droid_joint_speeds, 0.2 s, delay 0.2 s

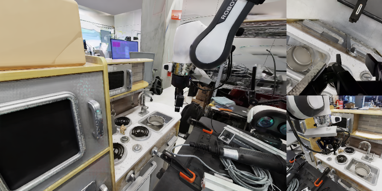R joints -10 8 -1 -150 -22 160 -19, 430 -83 300, 2 -14 -99, -48 87 -13, 48. Camera 232 406 544, 60 -71 -36, -75 -66 5

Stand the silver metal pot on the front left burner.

[-0.14, 0.40, 0.05, 0.37, 0.07, 0.07, -0.21, 0.53]
